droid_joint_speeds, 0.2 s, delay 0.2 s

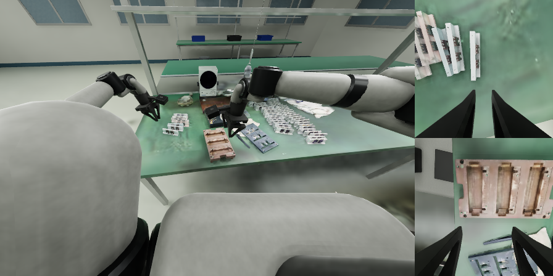R joints -70 45 -63 -127 1 57 -77, 426 -32 147, -2 14 -99, 98 21 1, 59. L joints -41 57 -21 -88 -7 -5 -96, 549 315 119, -5 -26 -97, -97 23 -1, 19. Torso joints 480. Base. Camera 62 59 475, 70 0 -72, 0 -100 0

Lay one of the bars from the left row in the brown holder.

[0.00, 0.00, 0.00, 0.00, 0.00, 0.00, 0.00, 0.33, -0.13, -0.29, -0.26, 0.46, -0.13, -0.18, 0.15, 0.79, 0.000, 0.002, 0.001, 0.00]
